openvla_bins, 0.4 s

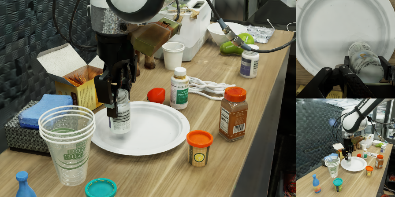R -60 17 882, 1 89 46, -39 43 -82, 46. Camera 504, 0 -88 -47

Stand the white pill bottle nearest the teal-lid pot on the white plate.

128 134 131 128 128 128 36
